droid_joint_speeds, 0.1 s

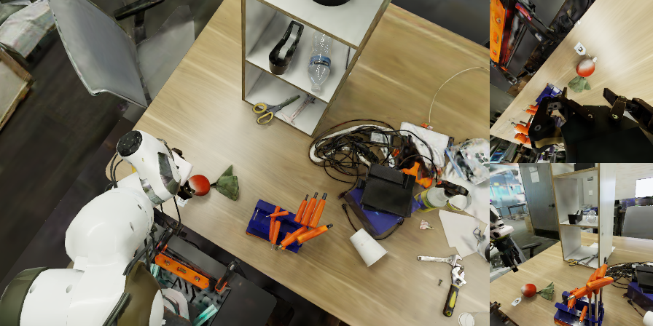R joints 21 0 7 -153 -32 148 98, 371 161 198, 11 -25 -96, 66 74 -11, 82. Camera 251 -115 1345, 22 13 -97, 54 -84 1

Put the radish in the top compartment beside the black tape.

[0.03, 0.49, 0.03, 0.15, -0.87, 0.15, 1.18, 0.00]
